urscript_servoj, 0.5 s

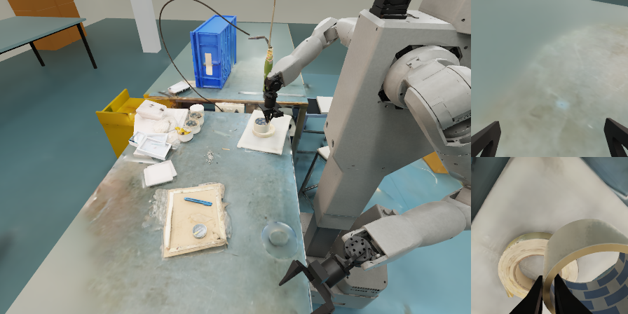R joints -47 -82 79 125 17 -17 67, 353 -333 137, 0 1 -100, 88 48 0, 10. L joints -44 -1 32 -129 25 21 -10, 284 523 151, 77 52 -38, 56 -83 0, 89. Camera 412 736 819, 8 -74 -67, -99 -11 0
servoj([-0.8263, -1.4304, 1.3796, 2.1852, 0.2959, -0.2957, 1.1645]) # right
rq_move(226) # right
servoj([-0.7763, -0.0128, 0.5556, -2.2435, 0.4318, 0.3623, -0.1712]) # left
rq_move(2) # left

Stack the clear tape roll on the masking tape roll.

servoj([-0.7584, -1.5399, 1.4201, 2.0987, 0.2266, -0.2883, 0.9960]) # right
rq_move(239) # right
